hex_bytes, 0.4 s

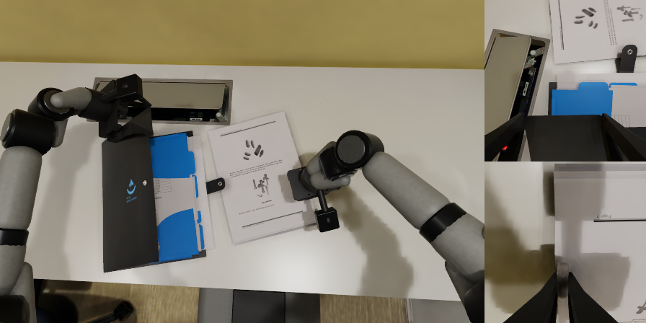R 123 761 167, 0 100 1, -97 0 -24, 8. L -237 630 295, 63 77 9, 14 0 -99, 65. Camera 801, -4 95 30, 100 5 0

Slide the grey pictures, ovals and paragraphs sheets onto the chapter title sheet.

8097E882C802808807A55800800800800800800646
